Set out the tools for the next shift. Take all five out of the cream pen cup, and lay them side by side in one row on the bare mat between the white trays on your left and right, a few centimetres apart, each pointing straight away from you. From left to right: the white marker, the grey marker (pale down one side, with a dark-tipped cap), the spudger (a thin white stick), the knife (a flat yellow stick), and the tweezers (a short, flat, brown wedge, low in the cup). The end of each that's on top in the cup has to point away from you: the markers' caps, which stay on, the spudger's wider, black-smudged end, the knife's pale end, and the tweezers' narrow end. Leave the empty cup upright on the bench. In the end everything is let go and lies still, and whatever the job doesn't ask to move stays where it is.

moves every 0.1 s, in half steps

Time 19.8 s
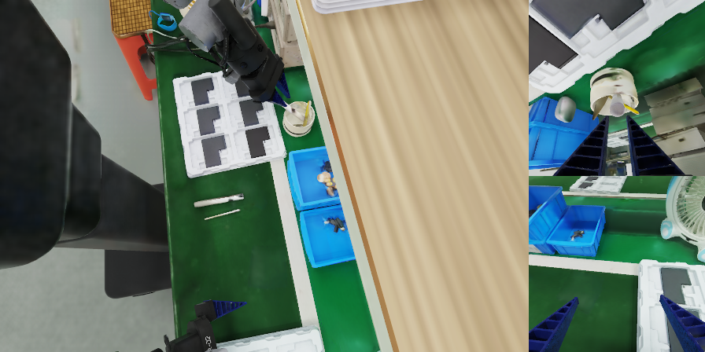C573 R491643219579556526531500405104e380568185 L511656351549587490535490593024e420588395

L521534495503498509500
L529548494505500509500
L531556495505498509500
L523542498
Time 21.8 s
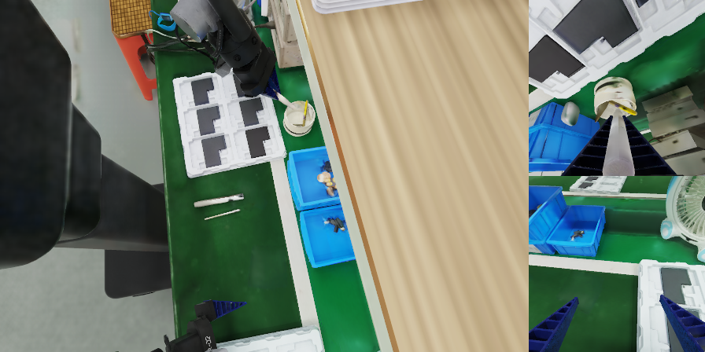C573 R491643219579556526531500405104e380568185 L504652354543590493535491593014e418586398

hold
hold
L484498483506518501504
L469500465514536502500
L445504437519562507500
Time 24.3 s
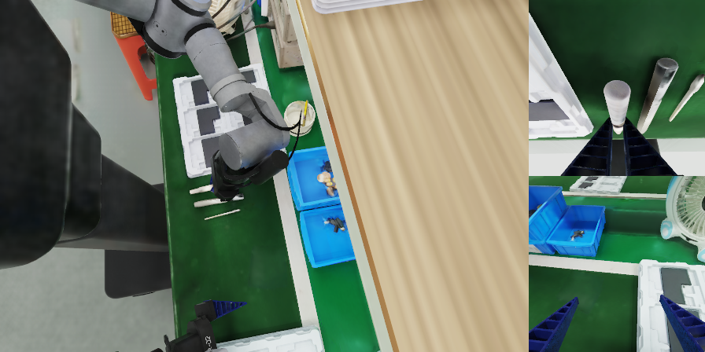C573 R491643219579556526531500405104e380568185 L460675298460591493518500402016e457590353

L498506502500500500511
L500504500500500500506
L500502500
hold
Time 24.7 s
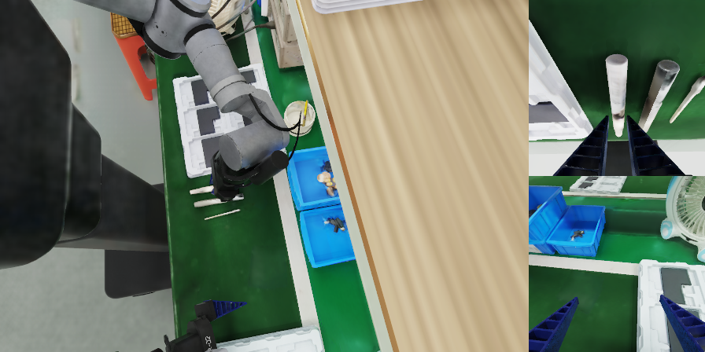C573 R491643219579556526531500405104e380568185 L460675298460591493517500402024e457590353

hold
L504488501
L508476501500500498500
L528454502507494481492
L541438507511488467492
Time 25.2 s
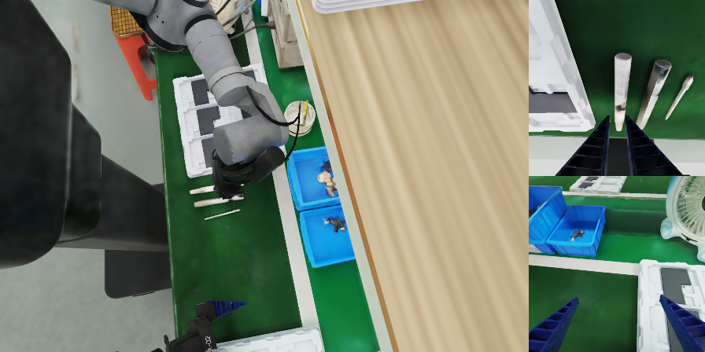C573 R491643219579556526531500405104e380568185 L464669299468595495522503403020e458587357

L561440526517478456495
L577448551523466447500
L584458572523458447500
L584464582518454450500
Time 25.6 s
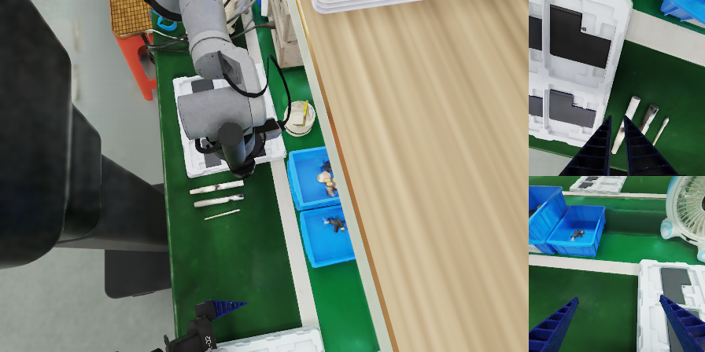C573 R491643219579556526531500405104e380568185 L478660309501600506547505412017e459581366

L587474591514454452500
L585480590512454451500
L583492592508456453500e484490540
L585500590506458452500e478498535
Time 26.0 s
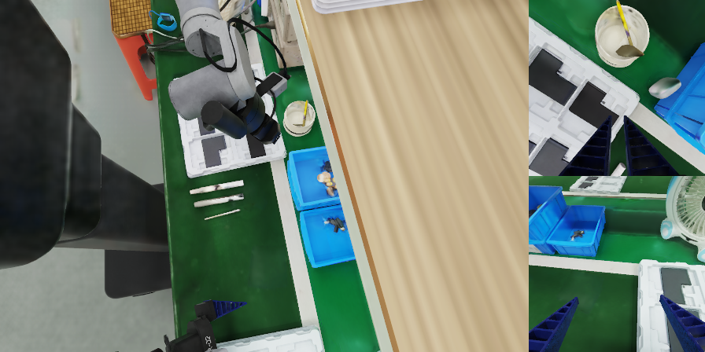C573 R491643219579556526531500405104e380568185 L501655331537590523576484437017e456578376

L585508590504462452500
L584518586502466452500
L560520566502474464500
L537520546502484476500
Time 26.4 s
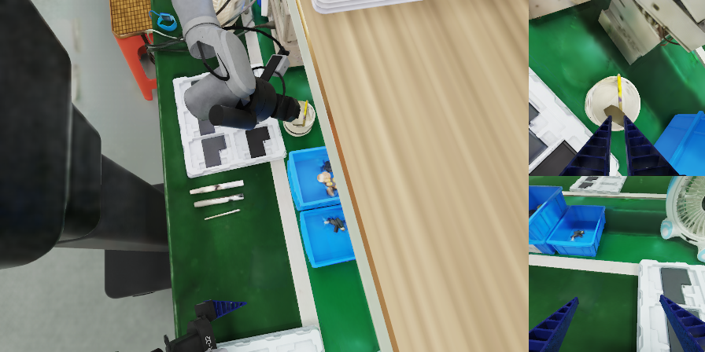C573 R491643219579556526531500405104e380568185 L517658346557575534579460455017e451581380

L519512519500492488500
L501508508
hold
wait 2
L511510506500498502500
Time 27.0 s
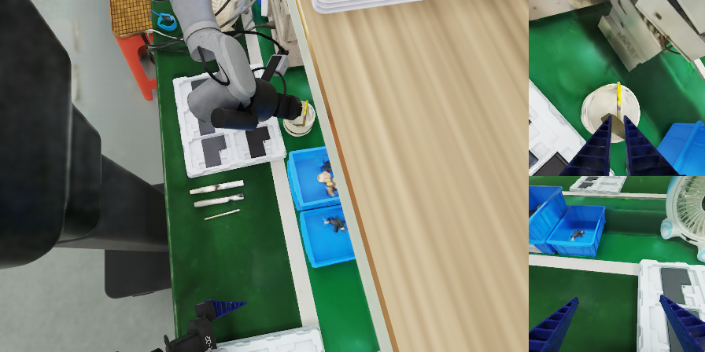C573 R491643219579556526531500405104e380568185 L519660348558573535579458457017e450583379

L520522511501496504500
L530528517
L534530517500498502500
L524522516
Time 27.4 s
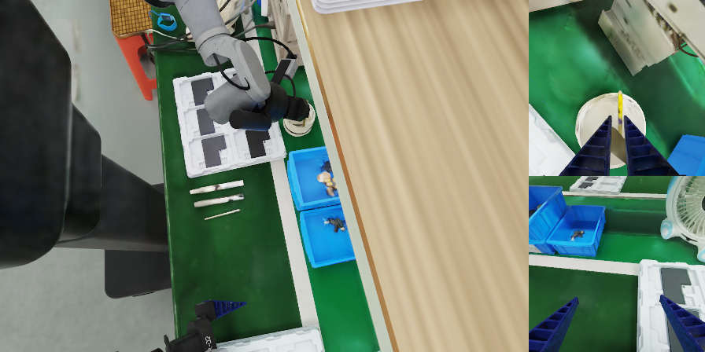C573 R491643219579556526531500405104e380568185 L523666351556575536581460458017e451584377

L519514511
L512506504500500500483
L506500503500500500483
L502498500500500500495
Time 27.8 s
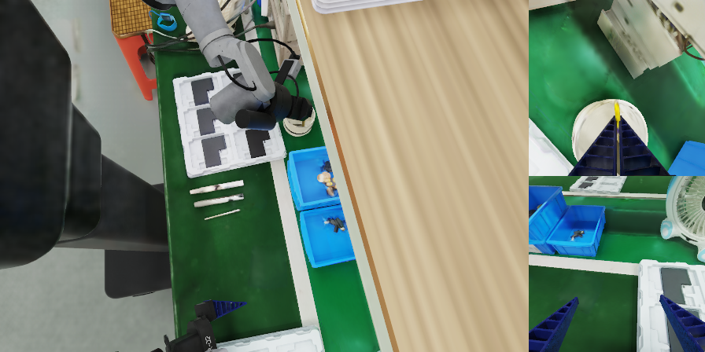C573 R491643219579556526531500405104e380568185 L525667352556575536581460458005e452584376

L502498498500500500496
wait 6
L503488505
L507474507
L508454511
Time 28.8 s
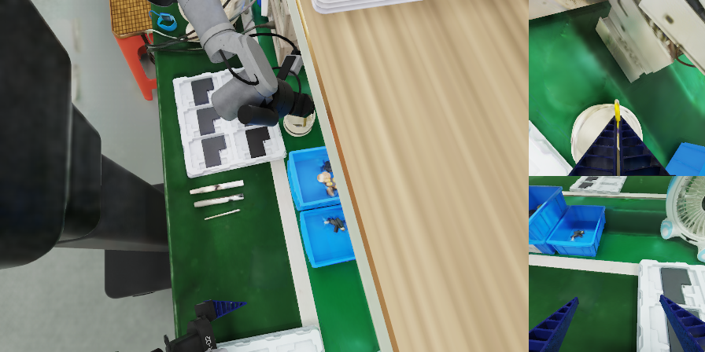C573 R491643219579556526531500405104e380568185 L526664353555575537582460458005e452582377

L504442513
L494438513
L484440510
L489466502
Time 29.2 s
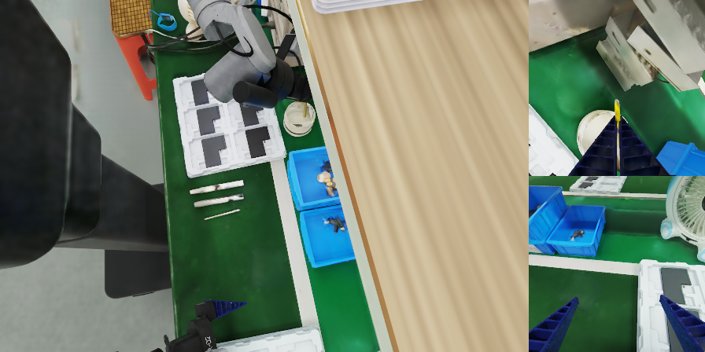C573 R491643219579556526531500405104e380568185 L524652356555575537582460458005e452577383

L499490496e493506503
Le494510499
L496504499
hold
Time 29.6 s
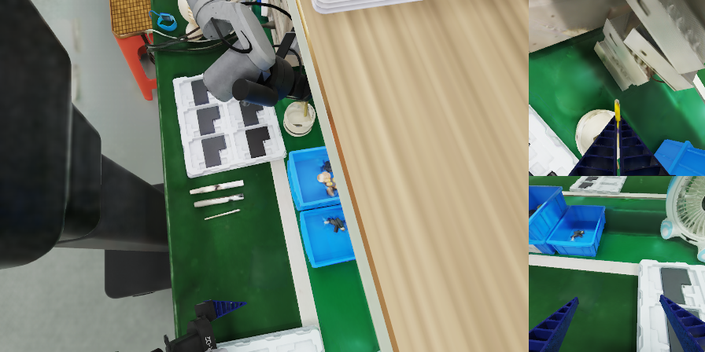C573 R491643219579556526531500405104e380568185 L524651356556575537581460458005e451577384

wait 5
L480502485500514502504
L462502470497526506500
L434508441494544511500
L419510420494556515500
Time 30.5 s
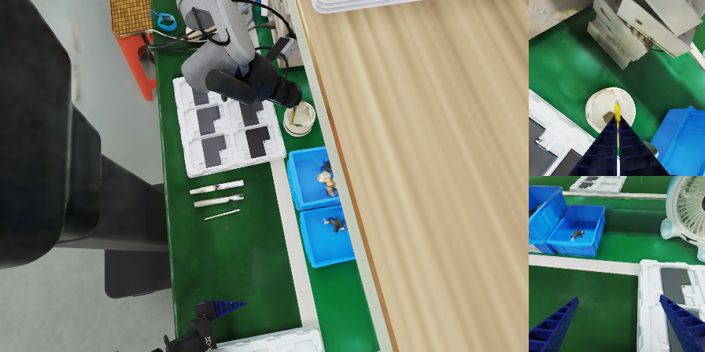C573 R491643219579556526531500405104e380568185 L515652347558579521571463440005e447575389

L418516404494558515500
L429514398494554513500e487510506
L436516393494550515500e497520491
L443516386492546515500
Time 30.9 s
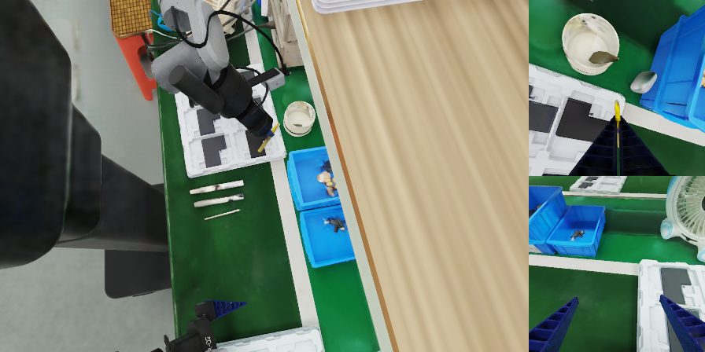C573 R491643219579556526531500405104e380568185 L500656325552585495547466418005e445576390

L451516385490542513500
L453518387490542515500
L454522392488538514500
L458522392486536514500e517528456
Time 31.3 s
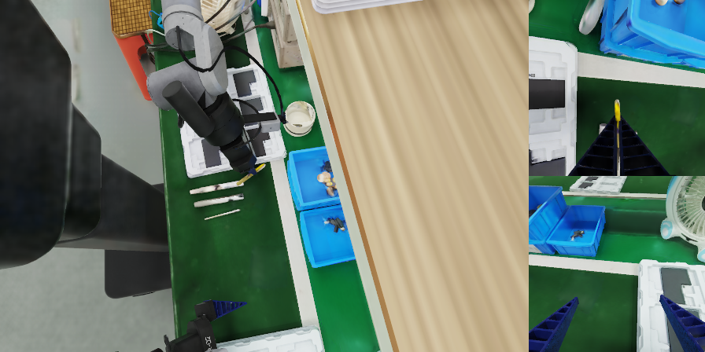C573 R491643219579556526531500405104e380568185 L489660300537589472524462411005e450579382

L452528393485534518500e513532454
L452530395483530520500
L449534403478528521500
L446538408478526523500
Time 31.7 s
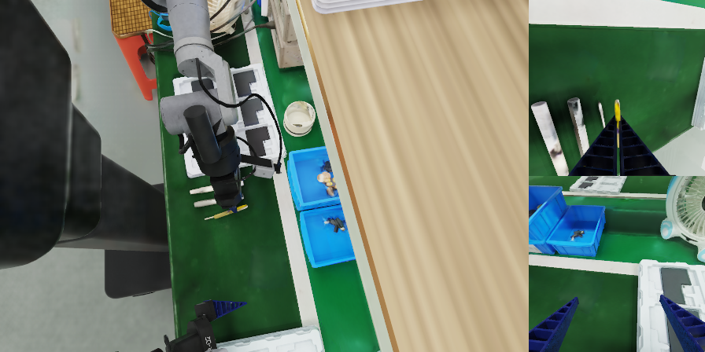C573 R491643219579556526531500405104e380568185 L478665280517587454510452413005e453585374

L461540437485518518500
L478540460490510511500e493528468
L492534485495504503500e489524482
L497524495
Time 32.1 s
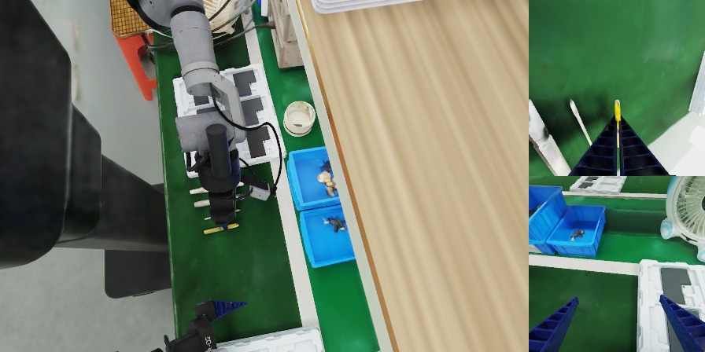C573 R491643219579556526531500405104e380568185 L472673270504584445507445417005e452589367

L502512502500500500514
L500506500502500500510
L502502500502500500505
hold
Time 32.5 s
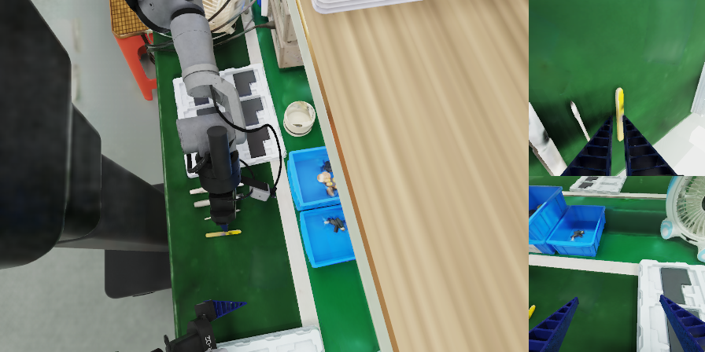C573 R491643219579556526531500405104e380568185 L471674270504584446507445417015e452590366

L504502503
hold
hold
hold
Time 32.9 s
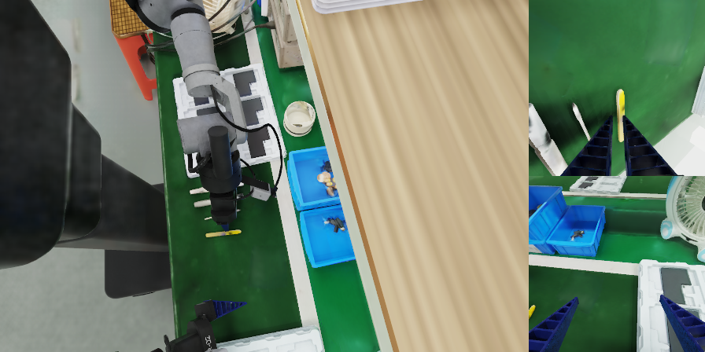C573 R491643219579556526531500405104e380568185 L472674270504584446507446416015e452590367

hold
L501490508
L502478514500500498500
L516460539507502479500
L529448559512504463500
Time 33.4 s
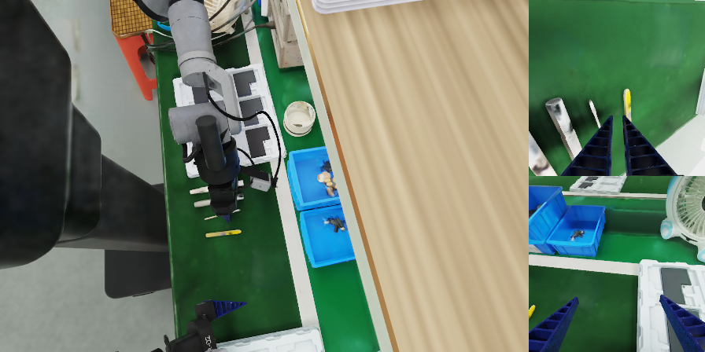C573 R491643219579556526531500405104e380568185 L475669277513586450501450414014e451587372

L540450577518508450500
L548458591526510439500
L546470596530510438500
L544478596532508438500e441520541
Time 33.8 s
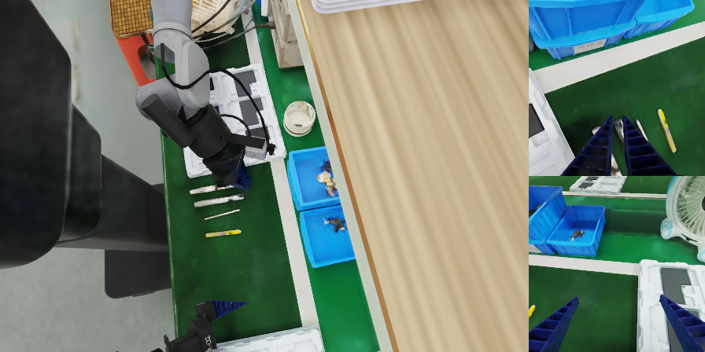C573 R491643219579556526531500405104e380568185 L488661297550580466476475406014e445585383

L543486598534506441500e434528534
L541492598535504443500
L545498600539502443500
L546504605541500444500
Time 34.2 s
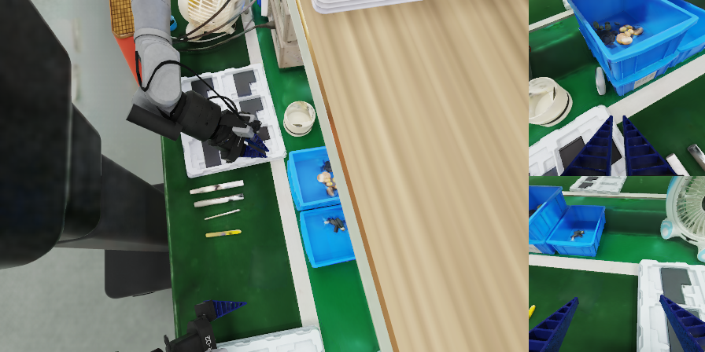C573 R491643219579556526531500405104e380568185 L500657318582555483470515406014e434590388

L546508605541498446500
L544514604543496448500e455534489
L532514578532496463500e466532484
L521514558522496475500
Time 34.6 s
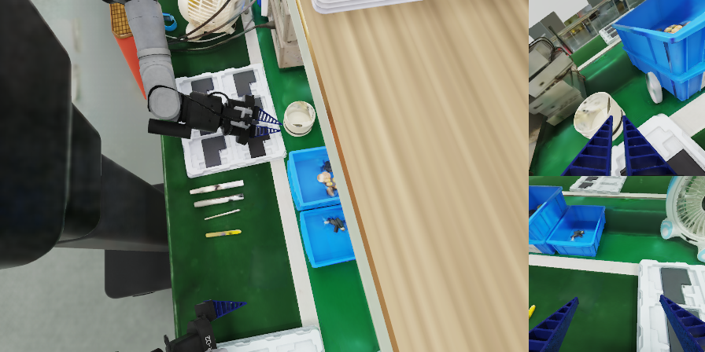C573 R491643219579556526531500405104e380568185 L508658336596527495482547413014e427595386

L514504527510498485500
L500506510
hold
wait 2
L514506500
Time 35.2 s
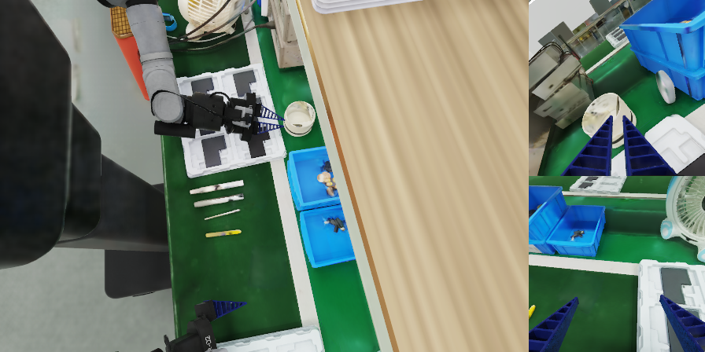C573 R491643219579556526531500405104e380568185 L510659338597524497485550415014e426596385

L531510499498502498500
L547508499499502494500
L553508500
L540504500
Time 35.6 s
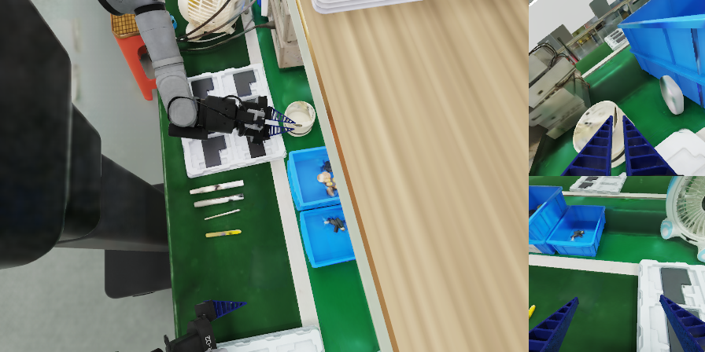C573 R491643219579556526531500405104e380568185 L518661337597522495485550415014e430597381

L530502501
L516502501500500500485
L508498501500500498485
L504498501
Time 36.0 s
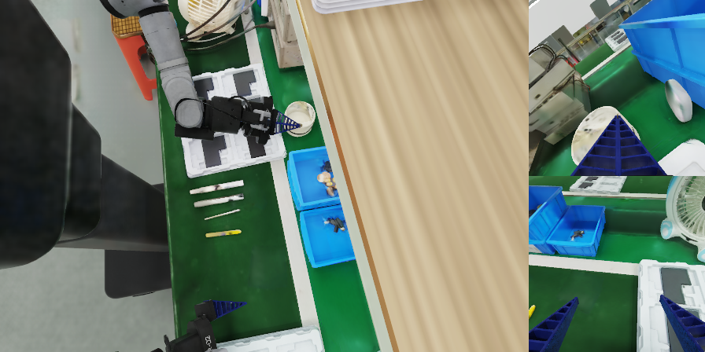C573 R491643219579556526531500405104e380568185 L520662337598521495485550415001e431598380

hold
hold
hold
L502486500
L504472501
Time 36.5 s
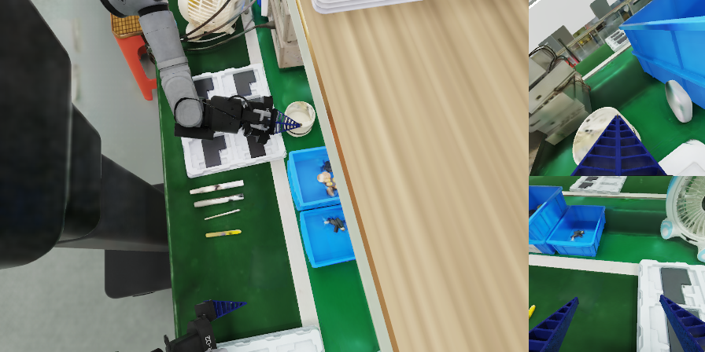C573 R491643219579556526531500405104e380568185 L520660338598522495485550415001e432597381

L504448499
L505430497
L505436495
L503450494
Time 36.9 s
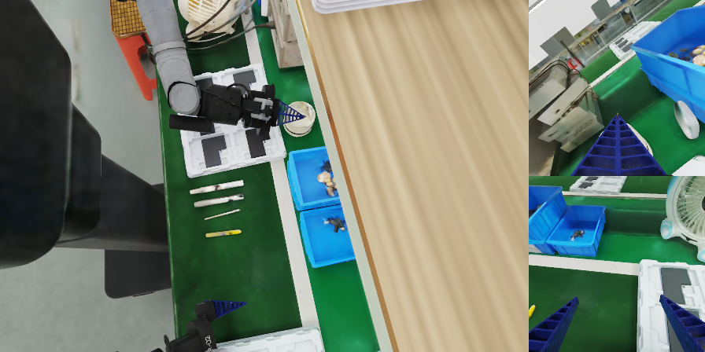C573 R491643219579556526531500405104e380568185 L521650338598521496485550415001e432592386

L501474496
L500488498
hold
hold
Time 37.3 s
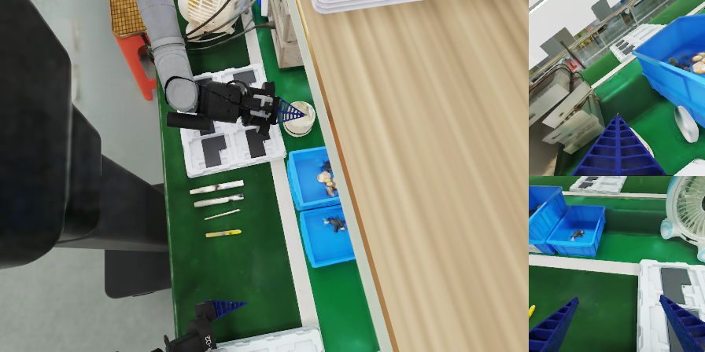C573 R491643219579556526531500405104e380568185 L521647337598521495485550415001e433590388

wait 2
L485500481500504512499
L468500460500508524499
L445498424492512539499
L427500401486514552499
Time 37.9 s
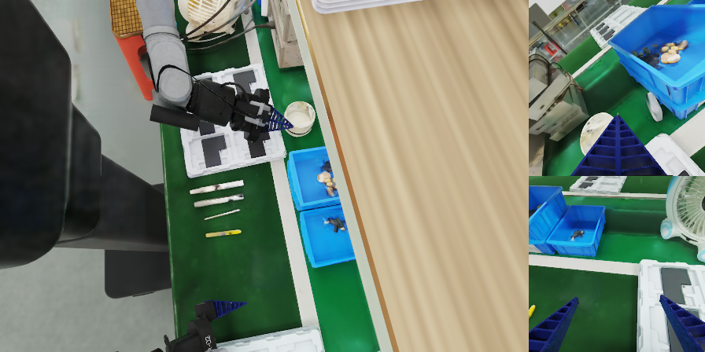C573 R491643219579556526531500405104e380568185 L514649330591540492472546415001e434588390

L422498389475512553499
L428500389470506552499e523502481
L431508388463500555499e519516471
L435512388459494554499
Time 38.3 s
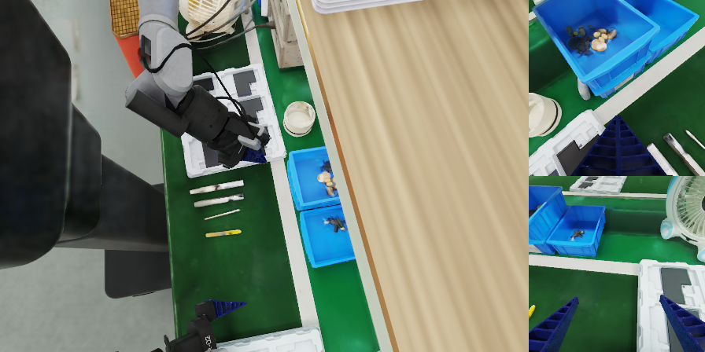C573 R491643219579556526531500405104e380568185 L497651307567571476456511411001e439587386

L441522389457488556499
L446526390456482558499
L456534392460476561499
L459540390462474563499
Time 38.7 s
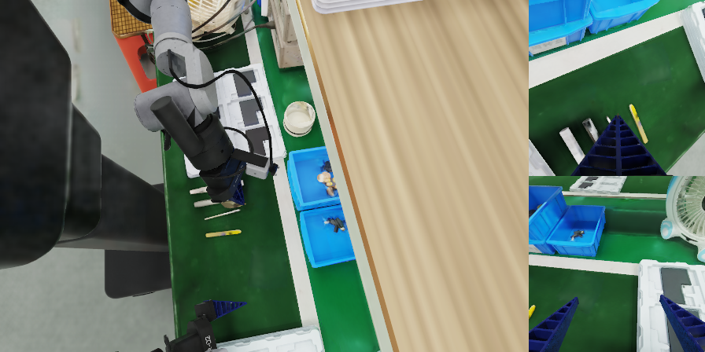C573 R491643219579556526531500405104e380568185 L482658280531583454477460411001e444593374

L470550394466470563499e494548424
L480558396469468566499e491548414
L490558421478476551499
L502558452487482532499
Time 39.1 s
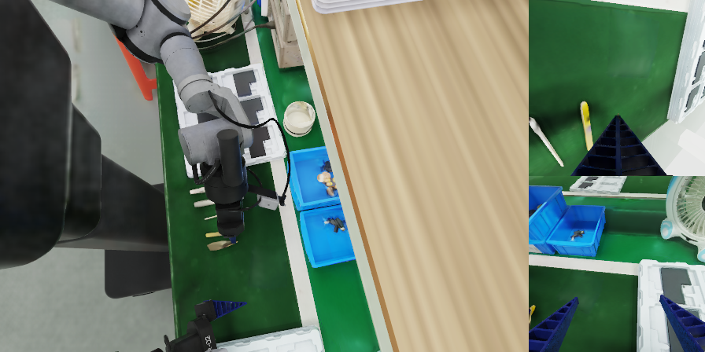C573 R491643219579556526531500405104e380568185 L477668260507580440513440421001e443601359

L503544480496490515499
L500528498
L500514502500500502514
L496508499500500502514
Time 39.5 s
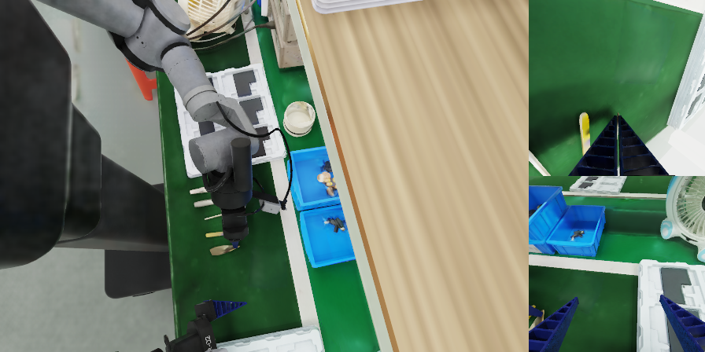C573 R491643219579556526531500405104e380568185 L478673258505579439518440422004e443602356

L498504500500498500510
hold
Le508494503
Le508494501
